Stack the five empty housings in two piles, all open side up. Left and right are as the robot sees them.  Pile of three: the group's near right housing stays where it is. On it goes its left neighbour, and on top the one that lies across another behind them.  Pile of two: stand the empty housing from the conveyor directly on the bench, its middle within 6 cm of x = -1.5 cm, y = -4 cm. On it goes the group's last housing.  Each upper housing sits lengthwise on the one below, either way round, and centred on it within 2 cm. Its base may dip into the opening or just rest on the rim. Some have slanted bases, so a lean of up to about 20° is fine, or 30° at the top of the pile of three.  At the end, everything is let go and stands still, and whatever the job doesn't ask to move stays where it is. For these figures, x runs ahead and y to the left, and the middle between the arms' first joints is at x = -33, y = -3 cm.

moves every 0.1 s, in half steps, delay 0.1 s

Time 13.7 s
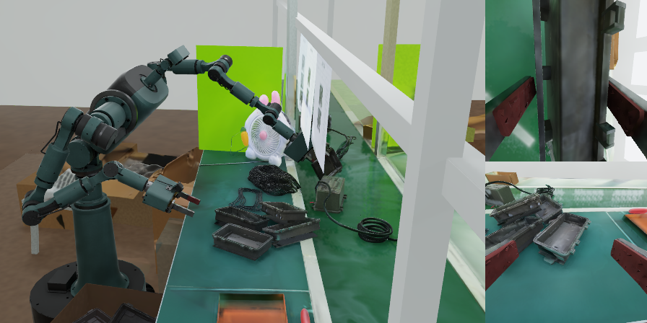C520 R462670610591540489490496401086e332676615 L585682749580559489554422470056e473592780

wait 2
L499498504e502494505
L497494509497502497490e503486510
L492490516495504492490e503476516
L482484515491508490490e501468520
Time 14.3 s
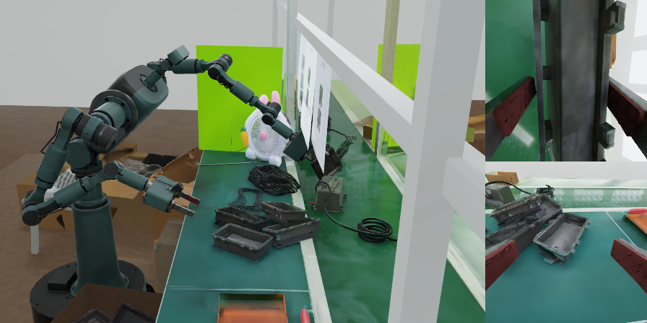C520 R462670610591540489490496401086e332676615 L584680750581557487552420470056e473590781

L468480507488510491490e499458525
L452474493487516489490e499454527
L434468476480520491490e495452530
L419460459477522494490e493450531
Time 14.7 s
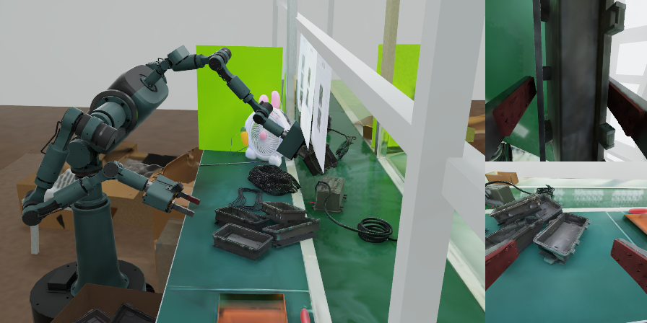C520 R462670610591540489490496401086e332676615 L575676749583549473543414474056e473582787

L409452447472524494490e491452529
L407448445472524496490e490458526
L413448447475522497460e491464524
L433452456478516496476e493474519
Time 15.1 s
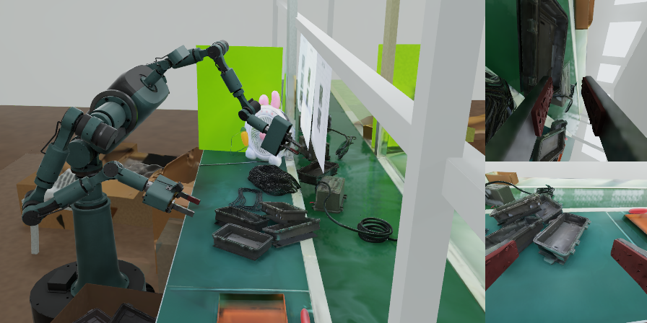C520 R462670610591540489490496401086e332676615 L555665738578538450536408485016e471573792

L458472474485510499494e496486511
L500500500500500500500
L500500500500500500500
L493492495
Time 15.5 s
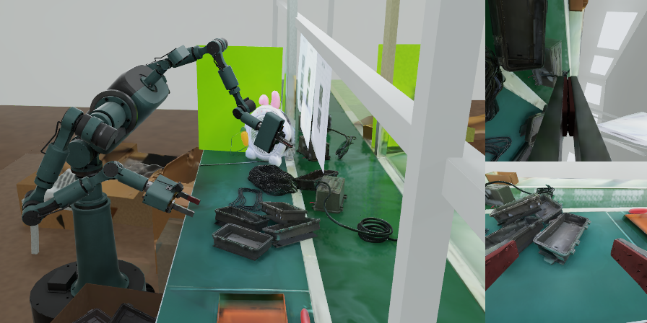C520 R462670610591540489490496401086e332676615 L549660734575533443534407491000e471570795

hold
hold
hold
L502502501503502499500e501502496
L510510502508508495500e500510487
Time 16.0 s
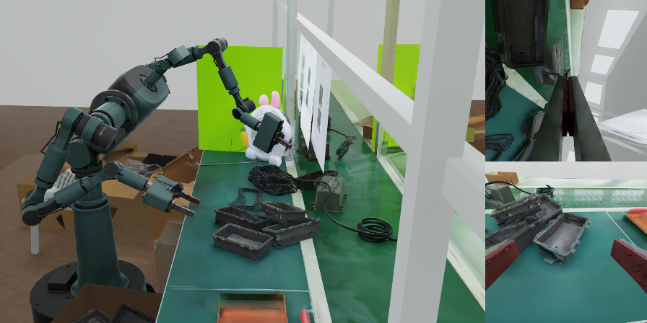C520 R462670610591540489490496401086e332676615 L548661733574533442535407491000e471570794

L518520502515514488500e502520477
L523530500523522485500e501530468
L522538498532532484500e500536460
L522542498539540480500e498542454
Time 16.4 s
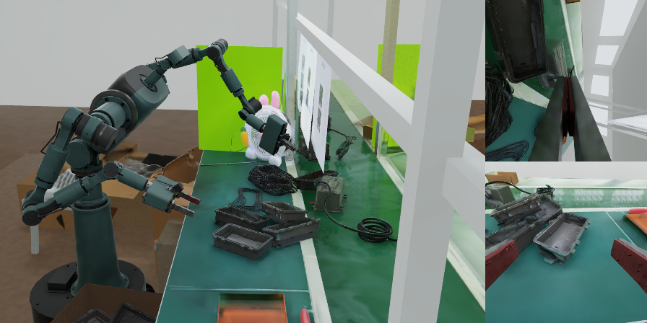C520 R462670610591540489490496401086e332676615 L553665734570535437524406475000e471574789

L516548491548546479500e495548451
L512550485553550479500e491550450
L507548486558552481500e488552451
L501548485562552482500e484550451
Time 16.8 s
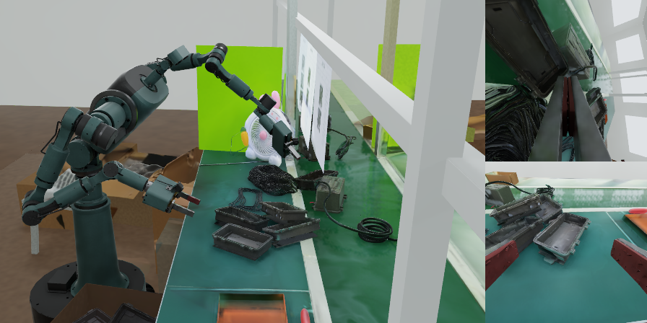C520 R462670610591540489490496401086e332676615 L556675732552550431495420440000e469584779

L501540481565552479500e482550455
L499532478565550479500e479546458
L500522477561546480500e480544463
L498514470554540480500e480538467
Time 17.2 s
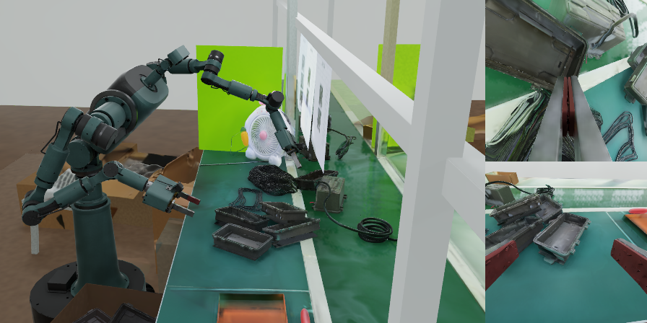C520 R462670610591540489490496401086e332676615 L557682728537574444459458419000e465594770

L498506470548532479500e481530472
L498498471540528483500e482522479
L498496476528520487500e488516485
L498498482516512491500e491508490
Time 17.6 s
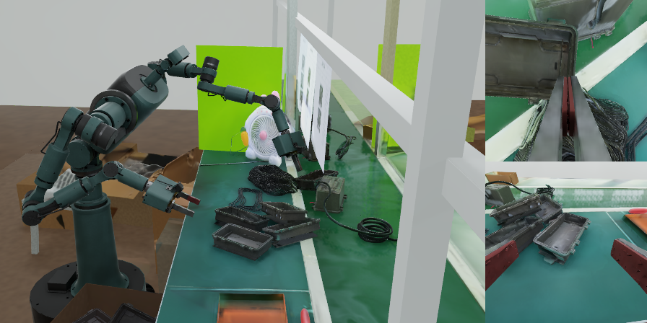C520 R462670610591540489490496401086e332676615 L556683722537585461437492423000e462600765

L498500493506506496500e495502496
hold
hold
hold
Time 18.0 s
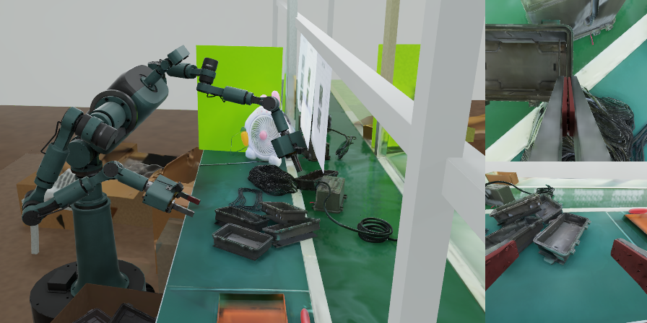C520 R462670610591540489490496401086e332676615 L556683722537586464434498425000e461602764

hold
L504510495501500498538
L505520491501500498538
L503524491500502500526
L505524491498502499508
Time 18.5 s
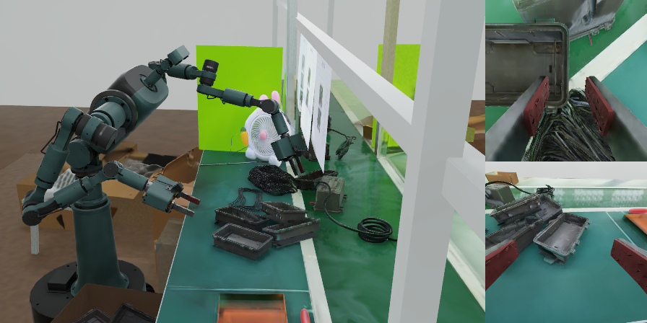C520 R462670610591540489490496401086e332676615 L556686719538585464433498425035e462604764

L507526492
L505526491
L507524492
L510524491
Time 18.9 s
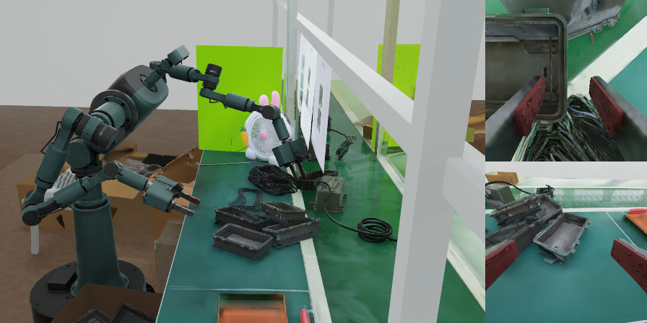C520 R462670610591540489490496401086e332676615 L558691717538585463433498426038e464608767

L506518496
L505516498501502498486
L508516495501502498486
L503510497500500500470
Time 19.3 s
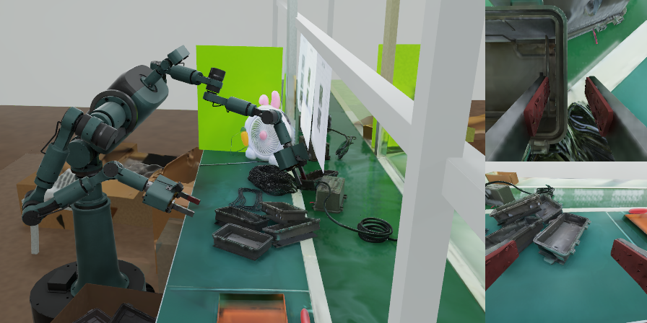C520 R462670610591540489490496401086e332676615 L559694716538585463433498426029e467613770

L501504503500500500474
L500500500500500500489
L500500500500500500493
L500500500500500500493
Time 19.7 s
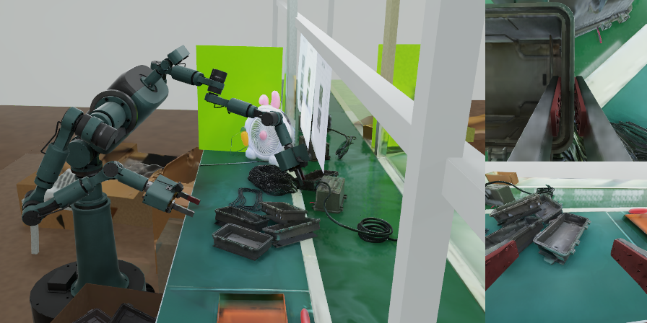C520 R462670610591540489490496401086e332676615 L560695716539585463433499426009e468614772

L500500500500500500493
L498490499
L497480501
L489448496
L478422490
L470416478
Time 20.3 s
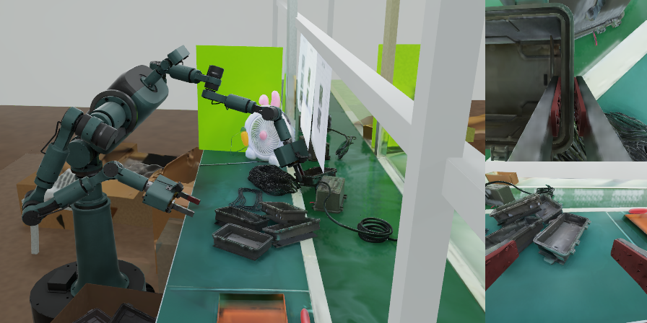C520 R462670610591540489490496401086e332676615 L558688717538585464433499426008e465608767

L464418465
L479454482
L496488494
hold
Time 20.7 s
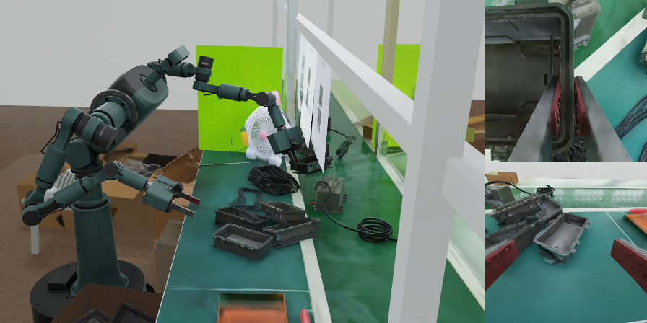C520 R462670610591540489490496401086e332676615 L552675711538585463433498426008e457599760

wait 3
L460494470515520499493e482496485
L386486428543558494493e446492457
L373484428546564491493e436490453
L440490467523528496493e468494477
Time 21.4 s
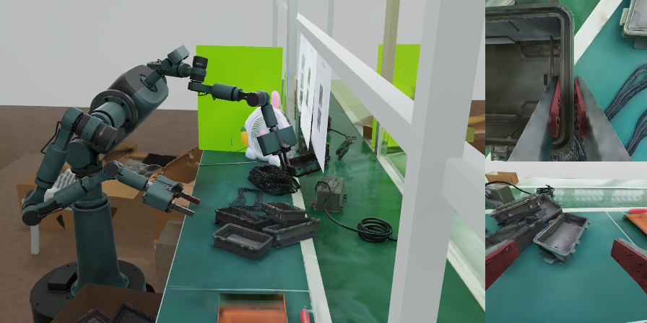C520 R462670610591540489490496401086e332676615 L538674703532590471416512447008e452598756

L491498495
hold
hold
hold
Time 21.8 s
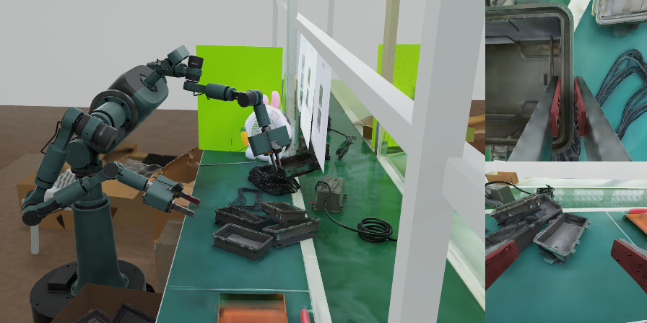C520 R462670610591540489490496401086e332676615 L533673700530592474413516454008e449598754

L501498498500504500493e500498500
L500494494500510500493e507498505
L503488486501518498493e514500509
L501484479501528496493e520500514
L498484478502536494493e525500520
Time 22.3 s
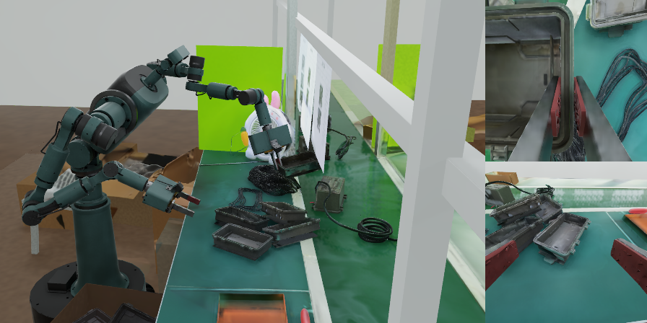C520 R462670610591540489490496401086e332676615 L534671698529591472408518464008e451598756

L496484477505544493493e531502524
L491484479507552494493e539506533
L481488482507558494493e540506536
L475496493507560492493e534504536
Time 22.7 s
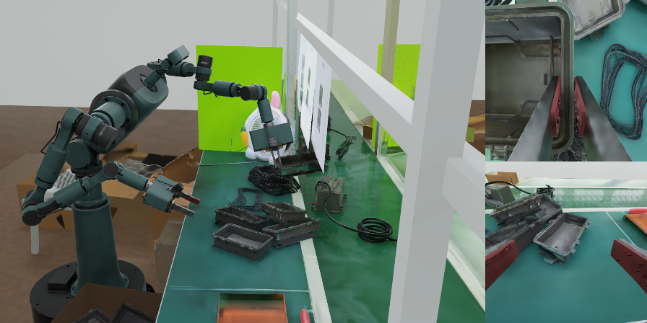C520 R462670610591540489490496401086e332676615 L532668693522591465403523500008e459599762

L464506499509564493493e536502541
L452512510513570494493e548508556
L437524521513574499493e543510552
L438532541513570500493e541508558
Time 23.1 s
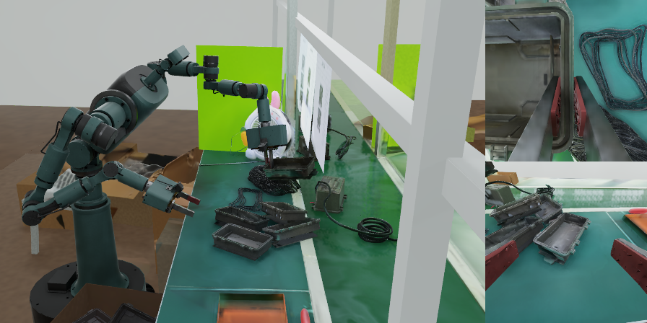C520 R462670610591540489490496401086e332676615 L523669693508593465417526550008e467600772

L424538549512572502493e539506561
L419544564514574503493e535508560
L417544574512570507493e530510556
L413544579511566510493e525510554
